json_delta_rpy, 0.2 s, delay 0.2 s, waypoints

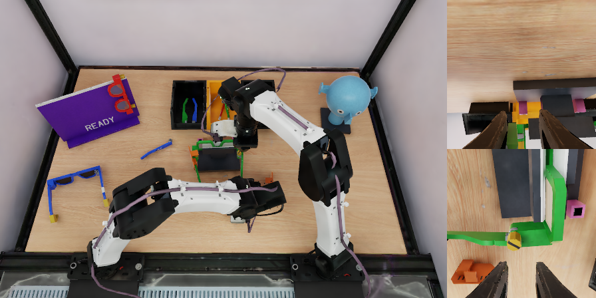R 333 -75 123, 3 1 -100, 100 1 3, 22. L 235 -63 62, 68 5 -73, -4 100 4, 25. Camera -164 -6 964, 50 -1 -87, 0 -100 1

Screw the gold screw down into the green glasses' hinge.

{"right": {"position": {"x": -13.4, "y": -98.6, "z": 24.3}, "rotation": {"roll": 7.5, "pitch": -2.8, "yaw": -37.2}}, "left": {"position": {"x": -47.2, "y": -11.8, "z": 58.4}, "rotation": {"roll": -3.7, "pitch": -1.7, "yaw": -1.3}, "grip": 0.28}}
